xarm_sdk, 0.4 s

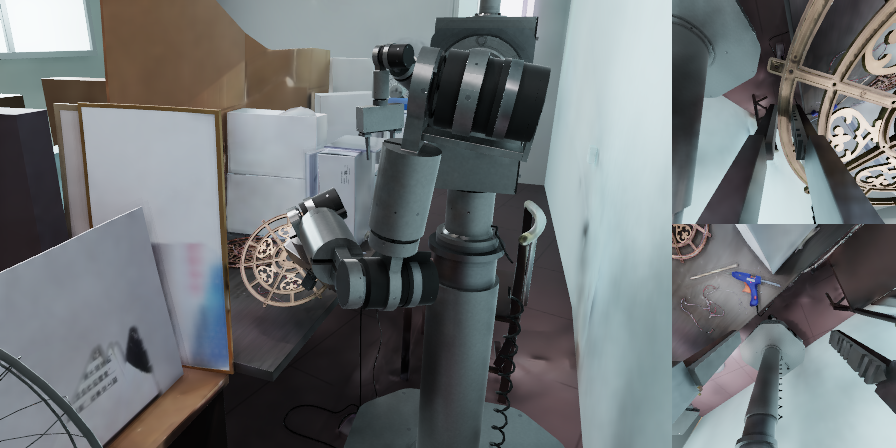R 316 -439 364, -3 0 -100, -70 -71 2, 78. L 334 44 147, 0 -65 -76, 89 -35 30, 11. Base. Camera -12 1095 704, 28 -90 -34, -96 -29 0
right.set_servo_cartesian([315.8, -438.7, 364.3, 178.8, 0.8, -44.4])
right.set_gripper_position(847)
left.set_servo_cartesian([334.4, 43.8, 146.6, 158.6, 34.9, 55.9])
left.set_gripper_position(123)
base.move(0.0, 0.0, 0.0)

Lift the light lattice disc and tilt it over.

right.set_servo_cartesian([316.0, -438.8, 364.4, 178.8, 0.8, -44.4])
left.set_servo_cartesian([335.4, 12.9, 291.3, 140.0, 61.1, 50.2])
left.set_gripper_position(0)
base.move(-0.1, 0.2, 0.0)
